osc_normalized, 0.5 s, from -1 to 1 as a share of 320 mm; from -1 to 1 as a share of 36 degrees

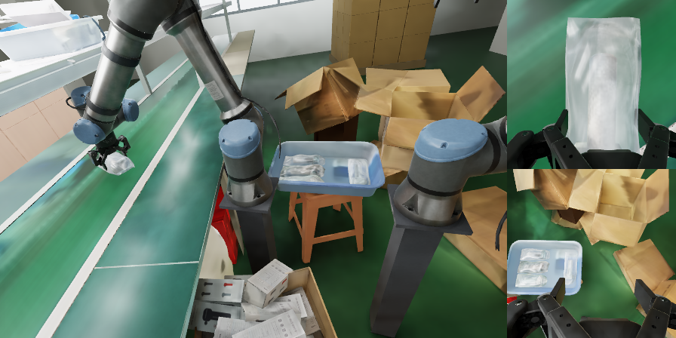R 371 -306 435, 50 2 -87, 1 -100 -1, 87. L 50 838 58, 10 24 -97, 93 -38 0, 82. Camera -568 -6 543, 75 30 -58, 27 -95 -14

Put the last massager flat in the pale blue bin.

[0.000, 0.000, 0.000, 0.000, 0.000, 0.000, -1.00, 0.368, -0.145, 0.000, -0.034, 0.010, -0.215, 0.05]
